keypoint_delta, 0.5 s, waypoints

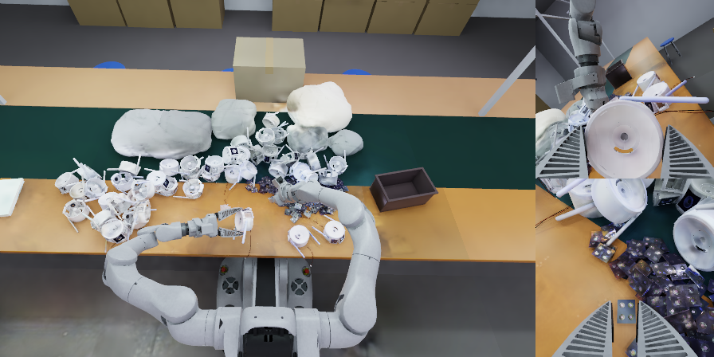R 56 1336 765, -33 85 40, 78 1 62, 32. L -96 1223 573, 93 24 28, 10 55 -83, 104. Camera 1373, 2 83 55, 100 -2 0

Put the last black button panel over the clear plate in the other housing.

R494519507496500499503499505 L500500500496477534504523466
